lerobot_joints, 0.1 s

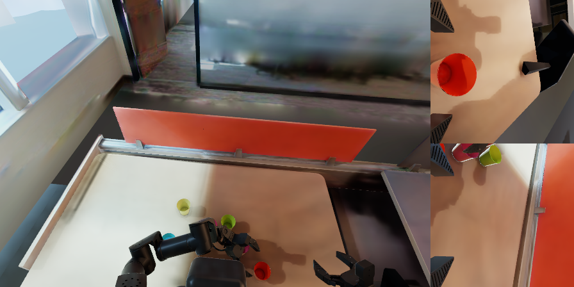R joints 26 -20 -75 -154 -1 75 96, 264 -435 267, 73 36 -58, 40 -91 -6, 108. L joints -41 21 -64 -116 14 49 -52, 242 -193 110, -27 -74 -61, -94 34 0, 108. Camera -43 2 1241, 66 4 -75, 9 -100 3
{"right_j1.pos": 26.3, "right_j2.pos": -19.7, "right_j3.pos": -74.6, "right_j4.pos": -153.7, "right_j5.pos": -0.9, "right_j6.pos": 75.0, "right_j7.pos": 95.9, "right_grip.pos": 100, "left_j1.pos": -40.6, "left_j2.pos": 20.7, "left_j3.pos": -64.2, "left_j4.pos": -116.3, "left_j5.pos": 14.2, "left_j6.pos": 48.6, "left_j7.pos": -52.2, "left_grip.pos": 100}

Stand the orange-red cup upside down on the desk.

{"right_j1.pos": 26.3, "right_j2.pos": -19.7, "right_j3.pos": -74.6, "right_j4.pos": -153.7, "right_j5.pos": -0.9, "right_j6.pos": 75.0, "right_j7.pos": 95.9, "right_grip.pos": 100, "left_j1.pos": -40.6, "left_j2.pos": 20.6, "left_j3.pos": -64.4, "left_j4.pos": -116.0, "left_j5.pos": 14.1, "left_j6.pos": 48.6, "left_j7.pos": -52.2, "left_grip.pos": 100}
